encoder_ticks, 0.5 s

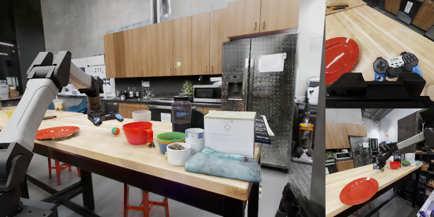R joints 13 135 114 -24 -13 -14, 576 166 73, 62 39 -68, 54 -84 2, 31. Camera -252 -437 279, 95 28 -15, 28 -96 -4
2200,3580,3350,1773,1896,1883,31

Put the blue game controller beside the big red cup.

2201,3544,3345,1784,1897,1884,15
